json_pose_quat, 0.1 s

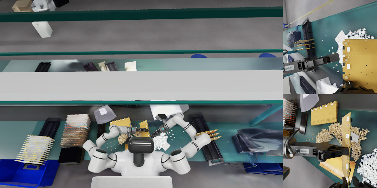R 218 -94 167, -21 58 -79, 28 -74 -61, 21. L 278 -52 154, 19 -78 -60, 3 62 -79, 6. Camera -126 -41 1346, 55 3 -83, 2 -100 -3
{"right": {"position": [0.218, -0.094, 0.167], "rotation": [0.319, -0.931, -0.168, 0.057], "gripper": 0.021}, "left": {"position": [0.278, -0.052, 0.154], "rotation": [0.093, -0.030, 0.894, -0.437], "gripper": 0.006}}

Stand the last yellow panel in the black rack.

{"right": {"position": [0.219, -0.086, 0.157], "rotation": [0.319, -0.931, -0.165, 0.056], "gripper": 0.022}, "left": {"gripper": 0.000}}
